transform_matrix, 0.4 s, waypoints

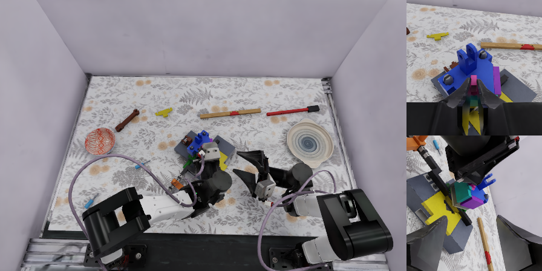R 282 -96 151, 18 98 1, 58 -12 81, 65. L 336 22 146, 98 20 -8, 20 -98 1, 8. Camera -5 10 909, 46 2 -89, 2 -100 0
right matrix: -0.794 0.580 0.182 0.282 0.140 -0.117 0.983 -0.096 0.592 0.806 0.012 0.151; gripper: 0.065
left matrix: 0.078 0.197 0.977 0.336 0.024 -0.980 0.196 0.022 0.997 0.008 -0.081 0.146; gripper: 0.008

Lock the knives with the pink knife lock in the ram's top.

right matrix: -0.794 0.580 0.183 0.282 0.140 -0.117 0.983 -0.096 0.591 0.806 0.012 0.151; gripper: 0.064
left matrix: 0.083 0.200 0.976 0.338 0.022 -0.980 0.198 0.024 0.996 0.005 -0.086 0.149; gripper: 0.024
